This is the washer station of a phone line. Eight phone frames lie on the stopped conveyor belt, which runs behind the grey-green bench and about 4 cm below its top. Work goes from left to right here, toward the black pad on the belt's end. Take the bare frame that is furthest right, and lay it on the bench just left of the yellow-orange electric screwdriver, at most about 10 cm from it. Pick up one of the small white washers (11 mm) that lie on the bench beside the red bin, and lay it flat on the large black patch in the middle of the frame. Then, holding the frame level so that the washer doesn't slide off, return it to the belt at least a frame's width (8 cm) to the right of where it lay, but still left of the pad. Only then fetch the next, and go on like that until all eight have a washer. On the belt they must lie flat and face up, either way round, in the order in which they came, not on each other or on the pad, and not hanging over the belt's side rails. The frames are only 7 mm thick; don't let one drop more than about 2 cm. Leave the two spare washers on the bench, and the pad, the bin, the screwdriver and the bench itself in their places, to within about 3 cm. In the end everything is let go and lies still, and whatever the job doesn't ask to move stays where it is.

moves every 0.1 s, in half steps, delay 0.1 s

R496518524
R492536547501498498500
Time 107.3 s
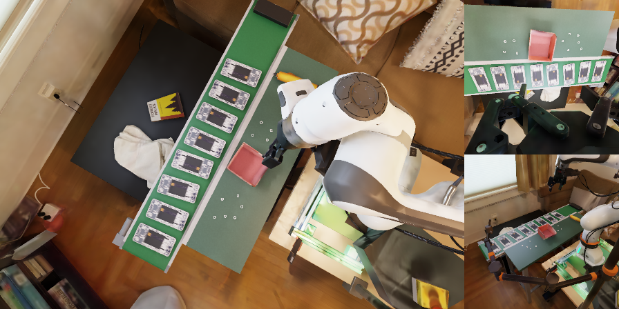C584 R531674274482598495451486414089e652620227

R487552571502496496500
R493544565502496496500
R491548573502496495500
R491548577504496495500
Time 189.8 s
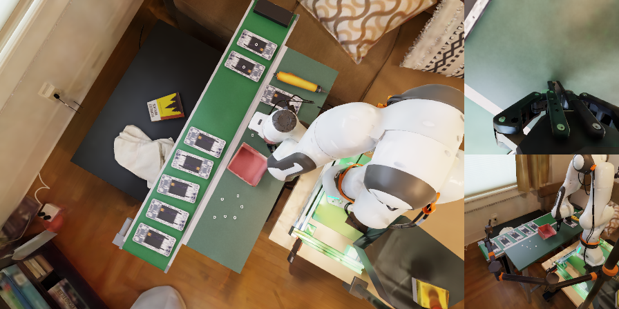C584 R541779293500600500527500404009e583615265

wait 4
R500484500
R500468500
R501450498
R503432499
R513432525500514500491
R524438548500528500491
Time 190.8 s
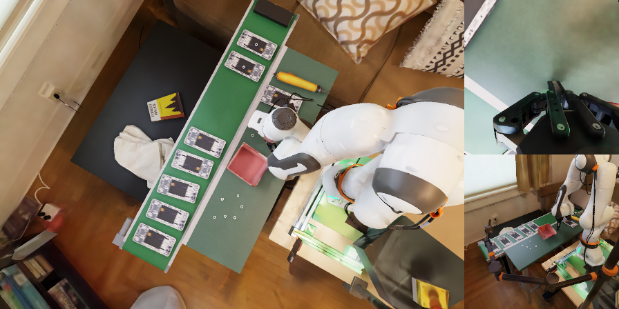C584 R540776293500600500528500404009e586613263

R531452558500532500491
R537466569499538497491
R537476578499540497491
R530482573499538497491
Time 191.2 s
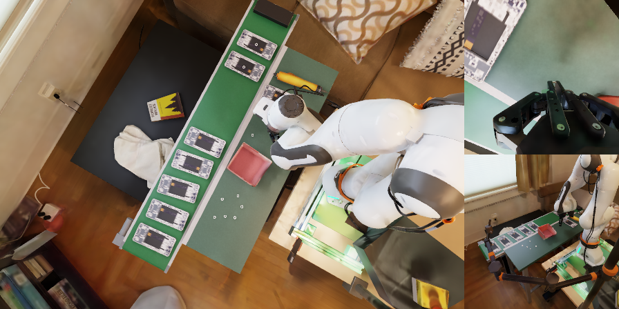C584 R544769303499600500513500401009e593610261

R528486579499540497491
R526490582499542497491
R522494576499538497491
R524502583497540497491
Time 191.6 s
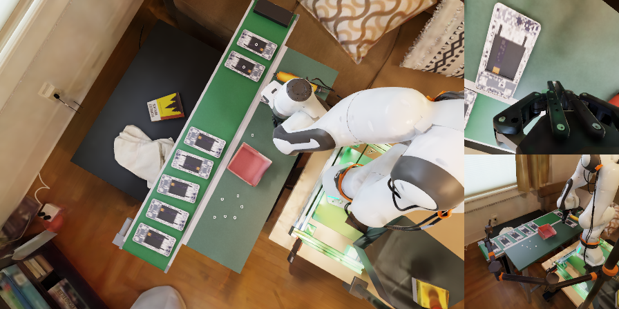C584 R548767314499600501494501400009e595610263

R526508587497542497491
R523512581497538497491
R521526575497536497491
R514536566496534498491
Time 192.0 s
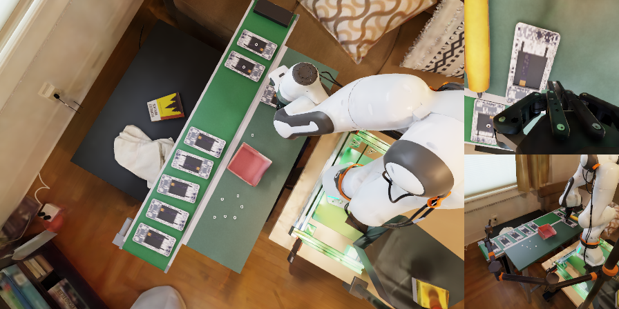C584 R552767325499600502478501402009e594611267

R509540557496530498491
R507540552496526498491
R502530538498518499491
R497526527500512500491
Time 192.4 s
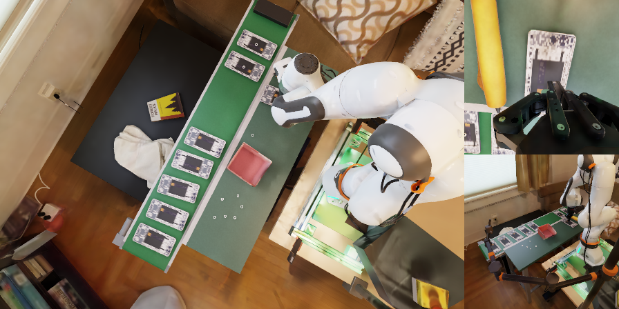C584 R556772333500600500464500407009e590615274

R491524516500508500491
R490520507
R491518500
R493512501
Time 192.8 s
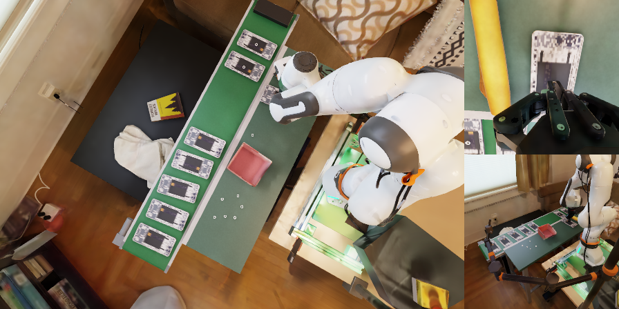C584 R556775335501600499461500408009e587617277

R494508504
R493502506
R493500506
R491500505501502503540
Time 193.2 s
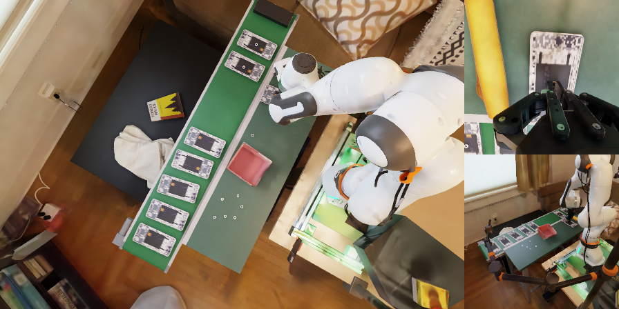C584 R557776335501600499460500408009e586617278

R491498505501502503540
R493500506502500501540
R496500505502500501540
R498502504500500500540
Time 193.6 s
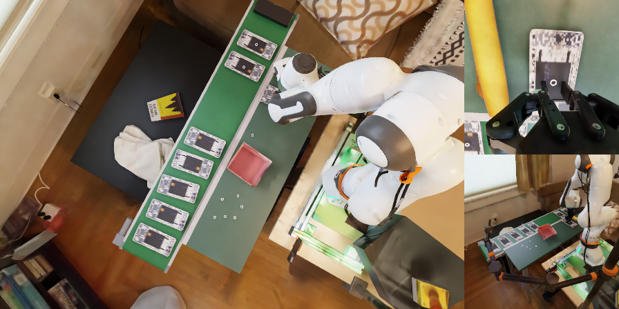C584 R556776335500600500459500409036e586617278

R500504500500500500540
R500506500500500500538
R500506500500500500529
R498510499500500500518
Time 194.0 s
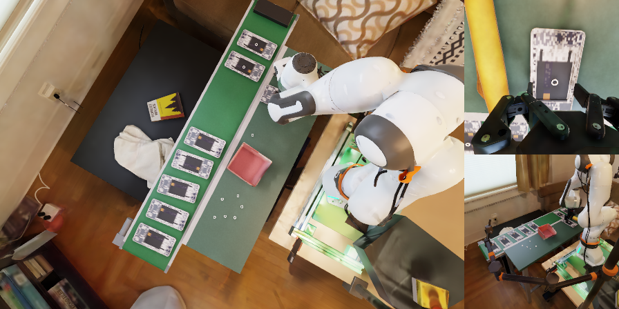C584 R556776335500600500459500409070e586618278

R498512499500500500509
R501514498
R504514500
R504510500
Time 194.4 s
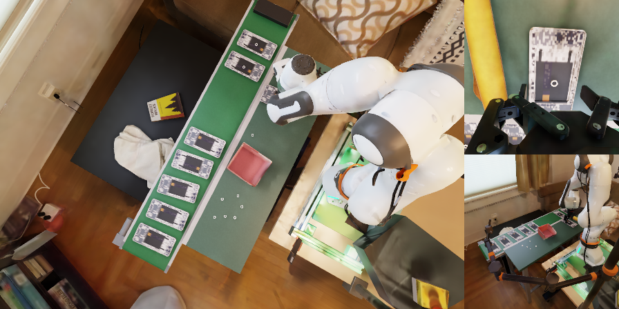C584 R555778335500600500459500409089e585619279

R504506502
hold
hold
hold
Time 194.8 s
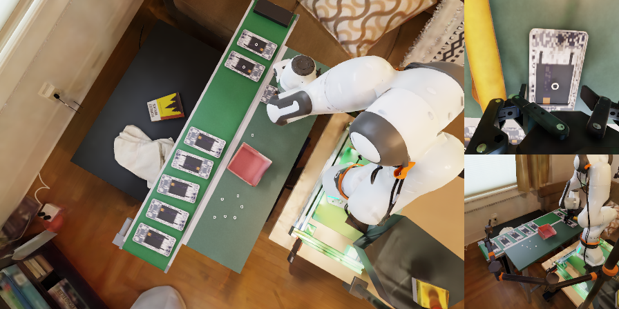C584 R556779335500600500459500409089e584619280

hold
R504502502
R505506502
R504510500
R503512499
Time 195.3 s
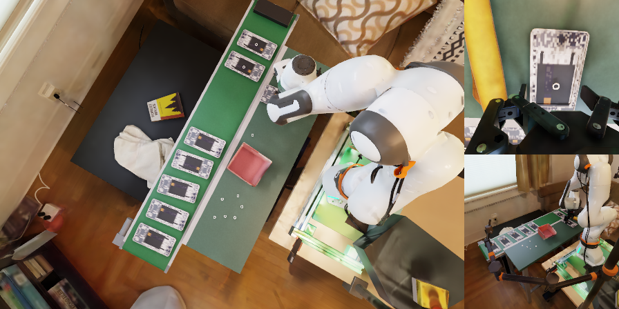C584 R556780335500600500459500409089e584619281

R501510498
R499508497
hold
hold
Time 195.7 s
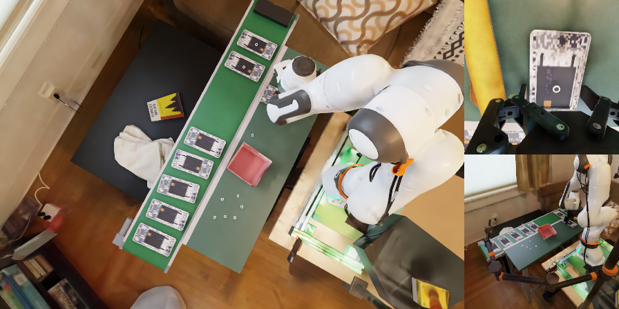C584 R556781335500600500459500409089e584620282

hold
hold
R500498500500498500460
R500498500500498500460
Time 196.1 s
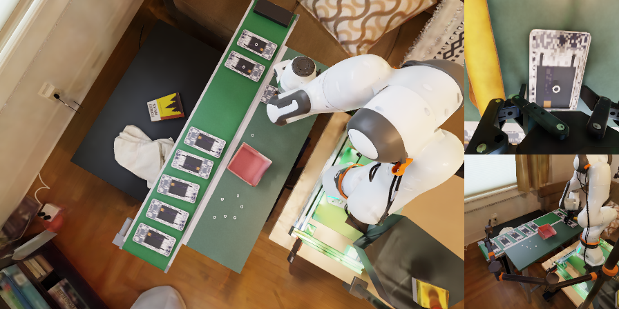C584 R556781335500600500459500409089e583620282

R500498500500500500460
R500498500500500500460
R500482500500500500460
R500468500500500500460
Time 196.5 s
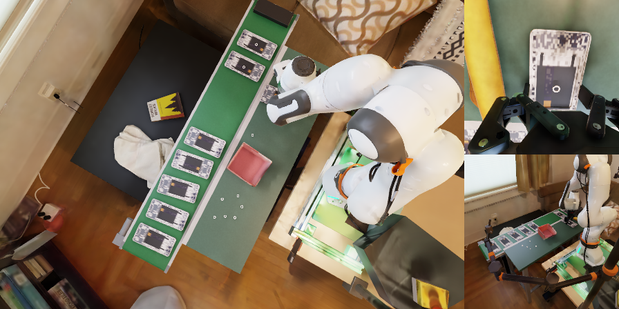C584 R556781335500600500460500409080e584620282

R501450498
R503432497
R477438503
R449448510
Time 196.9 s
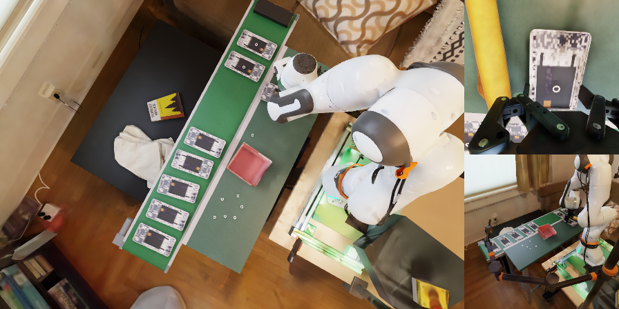C584 R556777337499600501460500408080e585619280

R432464513
R420482521
R419494529498504495490
R422504532496504494490
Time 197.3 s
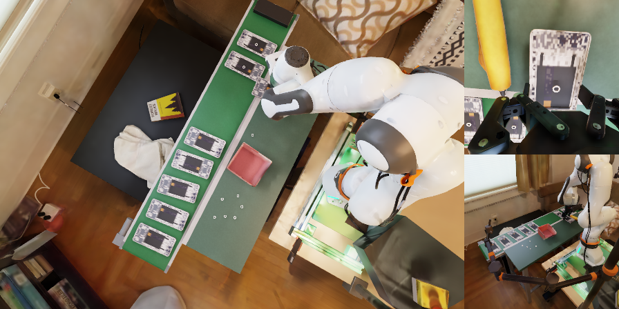C584 R547772339497600501461500408080e586617277

R421512534497504492490
R415516536497504492490
R416516534499504493490
R413518533499504493490
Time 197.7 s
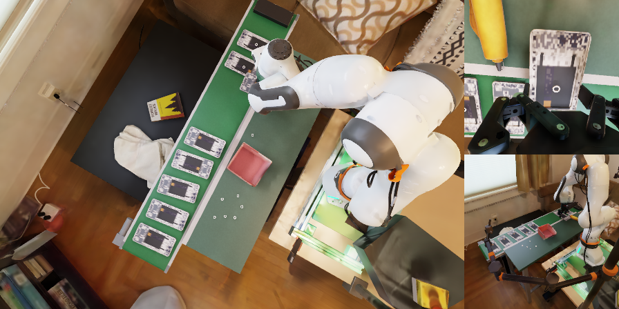C584 R533772344497600500459499409080e579621279

R411520532499506493490
R415520532499506493490
R414526529499506493490
R413532526499506493490
